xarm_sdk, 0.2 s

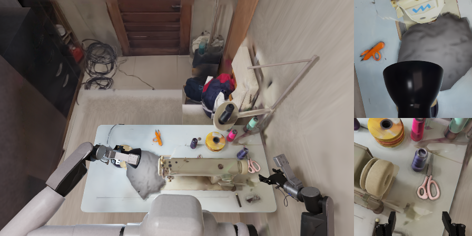R 261 -439 233, 54 17 -83, 35 -94 3, 70. L 361 293 220, 26 -16 -95, -94 20 -29, 51. Camera 38 15 1215, 48 -1 -88, 0 -100 1
right.set_servo_cartesian([260.9, -438.8, 233.3, 177.7, -34.2, 21.9])
right.set_gripper_position(850)
left.set_servo_cartesian([360.8, 292.6, 220.3, -163.1, -5.8, -103.9])
left.set_gripper_position(616)

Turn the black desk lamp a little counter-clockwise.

left.set_servo_cartesian([361.8, 293.1, 221.4, -162.7, -6.1, -104.0])
left.set_gripper_position(845)
